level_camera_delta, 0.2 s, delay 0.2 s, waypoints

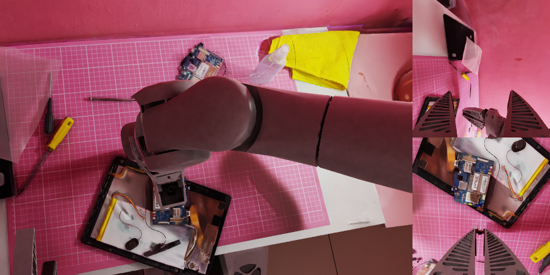R 21 702 154, -4 99 16, -97 1 -24, 16. L -126 559 -31, -14 36 92, -5 -93 36, 119. Camera 739, 17 96 24, 98 -18 0

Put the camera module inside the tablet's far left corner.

R495490495500502500496
